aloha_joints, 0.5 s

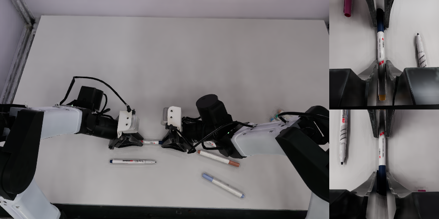R joints 39 114 48 29 -43 -26, 265 46 19, 2 90 -44, 100 -3 0, 13. L joints -10 104 43 -15 62 74, 269 123 19, -3 -90 -44, -100 4 -1, 9. Camera -21 40 780, 46 1 -89, 3 -100 0
[-0.177, 1.818, 0.755, -0.255, 1.090, 1.287, 0.10, 0.681, 1.983, 0.832, 0.510, -0.748, -0.462, 0.14]

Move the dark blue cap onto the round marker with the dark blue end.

[-0.123, 1.785, 0.696, -0.219, 1.083, 1.256, 0.00, 0.664, 1.941, 0.738, 0.575, -0.710, -0.422, 0.00]
